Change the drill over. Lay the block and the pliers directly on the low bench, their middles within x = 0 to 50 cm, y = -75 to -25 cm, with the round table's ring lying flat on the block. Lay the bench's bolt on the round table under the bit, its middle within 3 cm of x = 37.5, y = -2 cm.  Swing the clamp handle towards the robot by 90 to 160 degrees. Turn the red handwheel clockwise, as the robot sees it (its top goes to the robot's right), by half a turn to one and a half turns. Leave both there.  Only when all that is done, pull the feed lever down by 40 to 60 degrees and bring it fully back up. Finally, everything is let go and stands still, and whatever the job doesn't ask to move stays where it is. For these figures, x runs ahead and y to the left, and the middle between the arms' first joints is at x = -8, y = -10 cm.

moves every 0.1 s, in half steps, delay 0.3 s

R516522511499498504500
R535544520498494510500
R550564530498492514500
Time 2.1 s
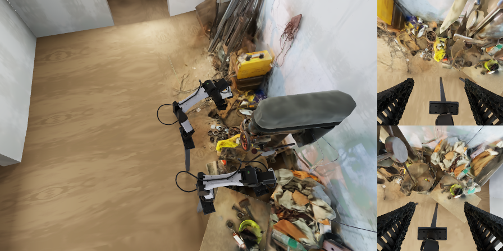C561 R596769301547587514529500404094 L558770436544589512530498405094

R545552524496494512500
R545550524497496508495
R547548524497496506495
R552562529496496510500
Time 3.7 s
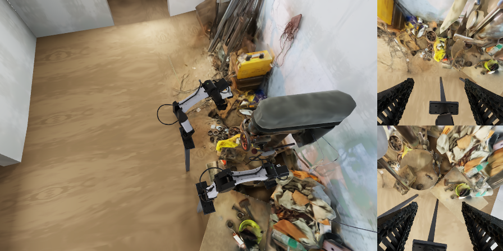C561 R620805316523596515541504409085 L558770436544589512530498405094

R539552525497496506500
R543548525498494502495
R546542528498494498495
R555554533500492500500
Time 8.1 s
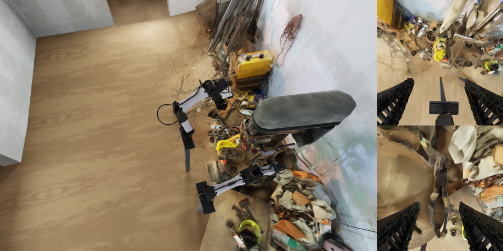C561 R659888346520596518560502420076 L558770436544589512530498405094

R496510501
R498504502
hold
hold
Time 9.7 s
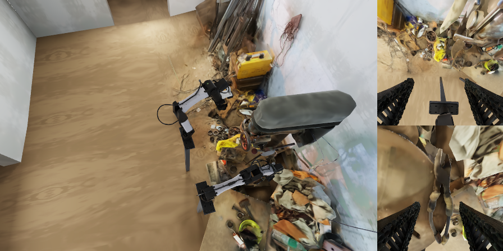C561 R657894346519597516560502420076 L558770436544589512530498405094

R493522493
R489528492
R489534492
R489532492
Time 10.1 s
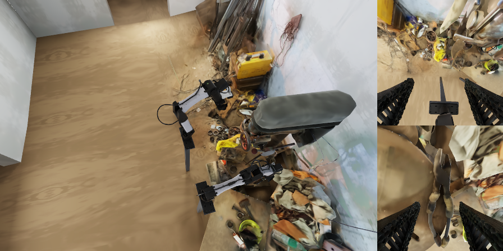C561 R658894346520597517561501420076 L558770436544589512530498405094

R493530495
R499524496
R503518496
R504516499
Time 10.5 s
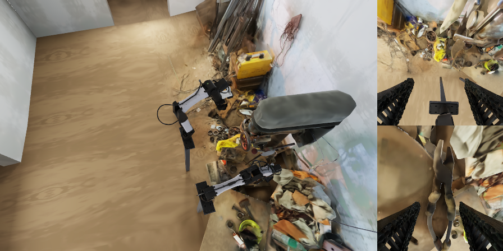C561 R656899346518597516560502420076 L558770436544589512530498405094

R506516499503496496500
R508514499503496496500
R506516499
R504524499
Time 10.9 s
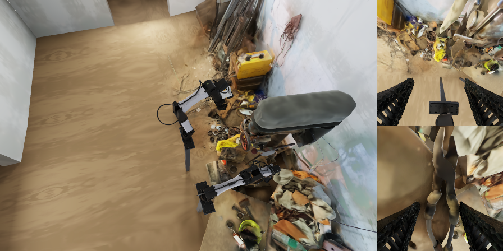C561 R655901345518597516560502420076 L558770436544589512530498405094

R499526496
R495532495
R491538492
R491540492
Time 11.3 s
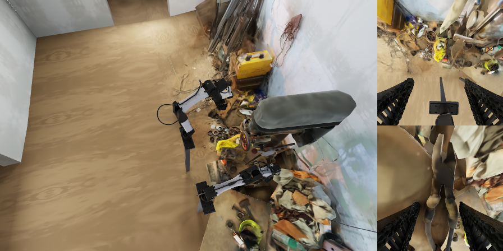C561 R657901346520596517561501420076 L558770436544589512530498405094

R485546490497496504500
R500500500500500500500
R500500500
hold
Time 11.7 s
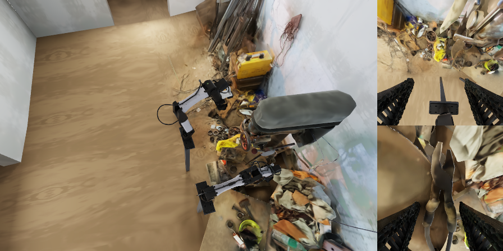C561 R659901347522596518561501421076 L558770436544589512530498405094

hold
R496500497
R492500497
R492500497500500502460
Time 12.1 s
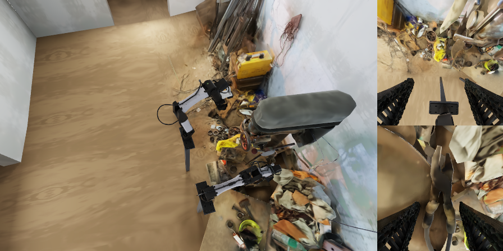C561 R660901347522596518561501420076 L558770436544589512530498405094

R492500497500500502460
R492500497500500502460
R492500499500498502460
R492500499500498502460
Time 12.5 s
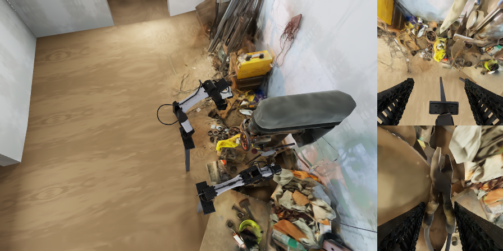C561 R660901347523596518560500420046 L558770436544589512530498405094

R492500499500498502460
R492500499
R492500499
R492500499
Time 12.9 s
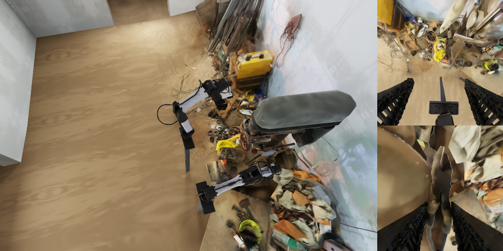C561 R660901347523596518560500420046 L558770436544589512530498405094

R492500499
R492500499
R492500499
R492500499
R492500499
R498464500502502500490
R506430503505504497490
R499392484509516495490
R499356467513526492490
R520358477514524486490
R563366500516516474490
R569386489517522470490
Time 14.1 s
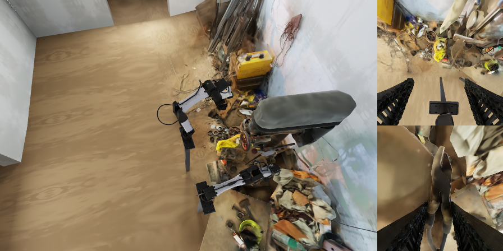C561 R650899343515598515557504418046 L558770436544589512530498405094

R534406463516528478490
R511414443514534486490
R515420434515538484490
R526422437515538480490
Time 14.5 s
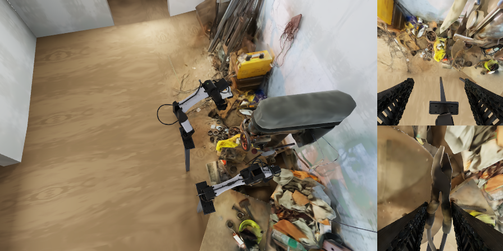C561 R649891339519597515549504413046 L558770436544589512530498405094

R526428439514538478490
R538428464512528478490
R534438463510528477490
R530446454508530477490
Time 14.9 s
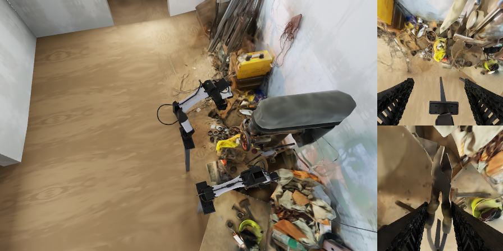C561 R641891326517598513531507405046 L558770436544589512530498405094

R516452440507534481490
R525450447507528481490
R529454444505530481490
R530456442504530478490
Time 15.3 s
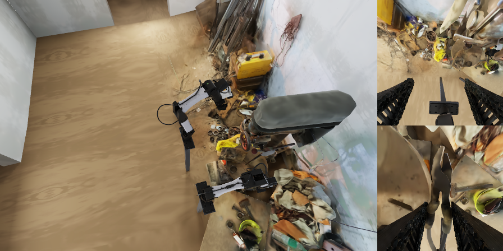C561 R636893318518598512518508402046 L558770436544589512530498405094

R521460434502532478490
R525460445501528480490
R526464441499528480490
R526466437499530480490
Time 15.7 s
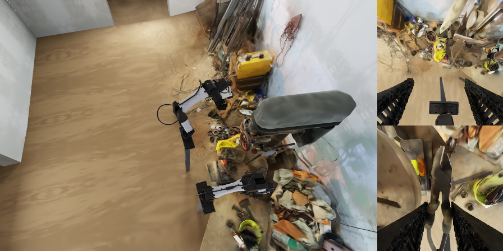C561 R630895309518598509504509400046 L558770436544589512530498405094

R518474430499532482490
R524468439499528482490
R522472437497528481490
R519478434497528481490
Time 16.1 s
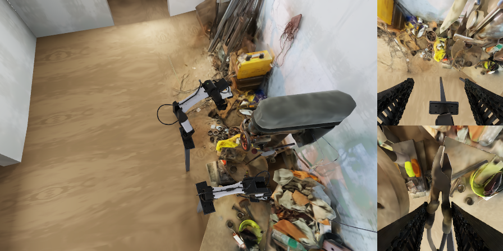C561 R625899299518598506490508401046 L558770436544589512530498405094

R508486424497532483490
R514484437496526485490
R511490435496526487490
R503500434496528487490
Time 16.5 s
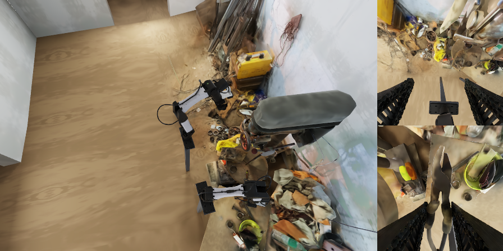C561 R621901290519598503477507403046 L558770436544589512530498405094

R486512425495530491490
R486512439495524493490
R480520436495526495490
R478524436495528495490
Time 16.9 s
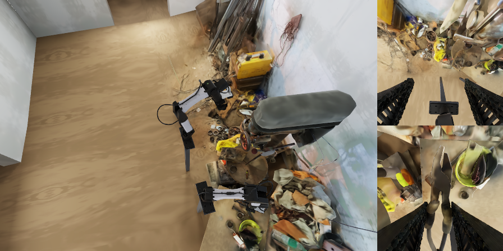C561 R619901281522598499465507407046 L558770436544589512530498405094

R471528426495530495490
R479522440495524495490
R476522433495526495490
R476524433493526495490
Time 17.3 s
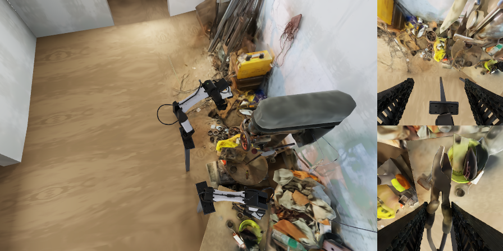C561 R613906272520598495453506412046 L558770436544589512530498405094

R471530426493530495490
R475522439494524497490
R474524437492526497490
R476524433493526495490
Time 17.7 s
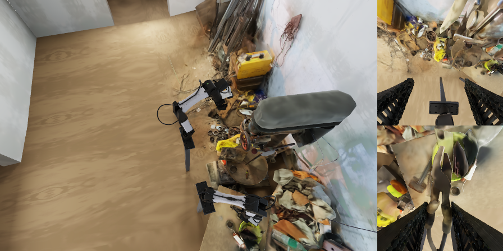C561 R608911263519598492442505419046 L558770436544589512530498405094

R472532424493530495490
R482524436493524495490
R485526433491524494490
R491528430489524492490
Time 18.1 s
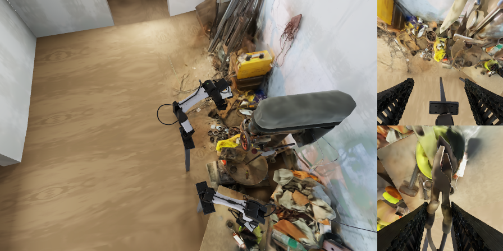C561 R601917256516598489432503427046 L558770436544589512530498405094

R487536421489526492490
R487526433491522494490
R481528432490522496490
R480532434491522494490
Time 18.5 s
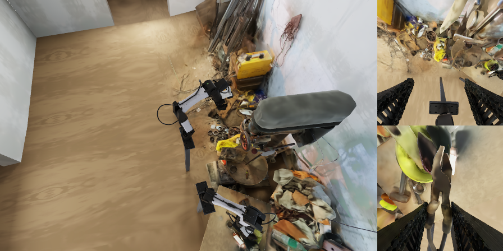C561 R595923248514598486423502436046 L558770436544589512530498405094

R477544427491526494490
R481532440491520494490
R477536442492520497490
R479540440490520496490
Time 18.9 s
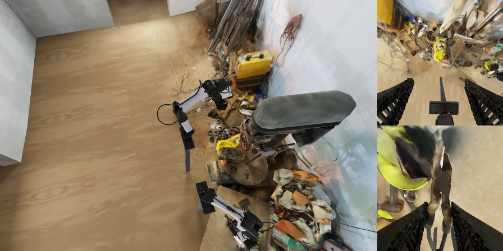C561 R590930240512598484417501445046 L558770436544589512530498405094

R479552432491522494490
R483538444490518496490
R478542448492518497490
R482548450492516497490
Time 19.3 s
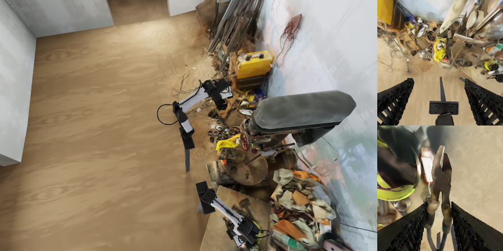C561 R585938233511598482412501453046 L558770436544589512530498405094

R481562444492516497490
R483546457492512499490
R482550463494510499490
R487552467496504499490
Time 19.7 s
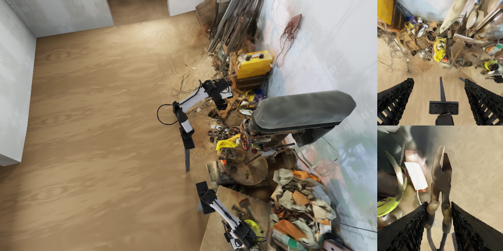C561 R581947228510597479408501460046 L558770436544589512530498405094

R491556466
R491548478
R492538485500496502490
R496532489502494502490
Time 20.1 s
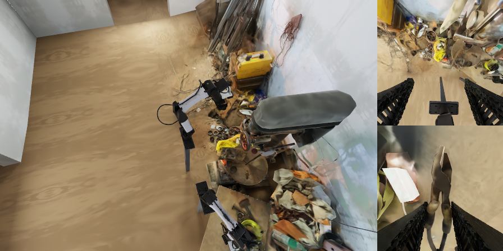C561 R579957223511597476406502465046 L558770436544589512530498405094

R497526491502492502490
R500516490500494502490
R502512490500494500490
R504512490500492500490
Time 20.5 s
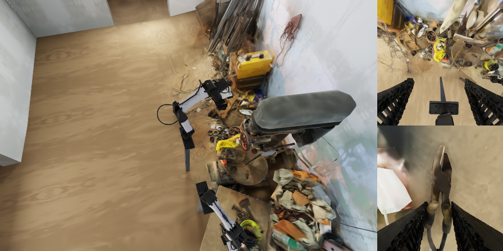C561 R578963223510597477406502465046 L558770436544589512530498405094

R504514490500492500490
R503514492502492500490
R505514493502492500490
R505510493502492500490
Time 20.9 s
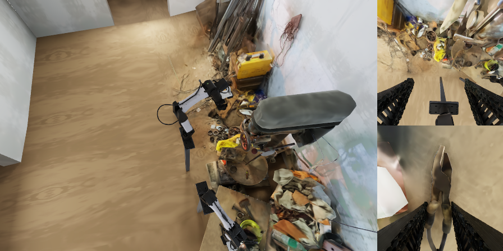C561 R578966223511597477407501463046 L558770436544589512530498405094

R505504493502494500490
R503500492
R505498493
R506496491
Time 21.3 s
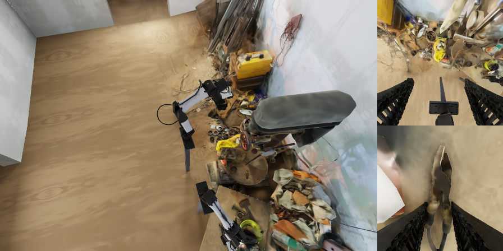C561 R578968223510597478408501461046 L558770436544589512530498405094

R506496491
R506496491
R504496490
R503498492
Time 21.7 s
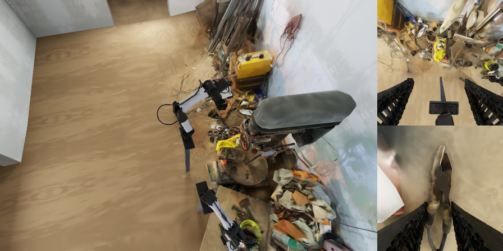C561 R578968223510597478408501460046 L558770436544589512530498405094

R503498494
R503498496
hold
hold
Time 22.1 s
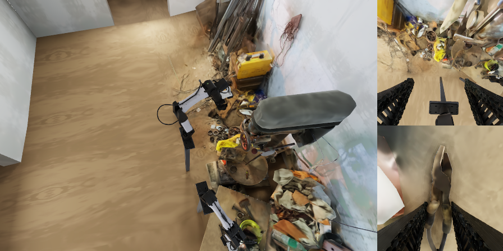C561 R578968222511597478409501460046 L558770436544589512530498405094

R500498500498500500535 L506530501490500498500
R500498500500500500535 L514558500480498497500
R500498500500500500530 L521580497472500495500
R507478493498500498500 L529576497470500487500
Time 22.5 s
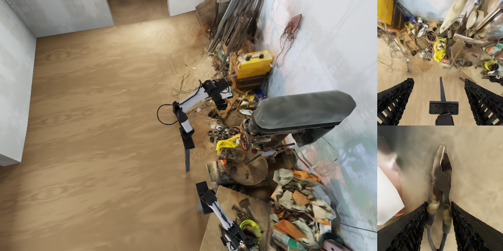C561 R578968222511597478409501460049 L558771436544589512530497405094

R510458485 L535568496469500481500
R520438475495500495500 L539566494469500479500
R538420468489496494500 L542564493469500477500
R552408468485492492500 L542566493467500476500
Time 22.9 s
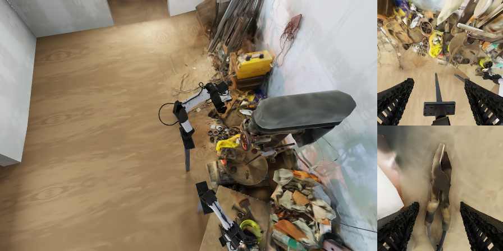C561 R577968224509598480409500460079 L559787437540592499534484407094

R552406482485488493500 L541570495467500478500
R554432515488482498477 L541574497465500480500
R554458543488476502477 L541578495465500480500
R549476563489472508488 L539578494465498480500
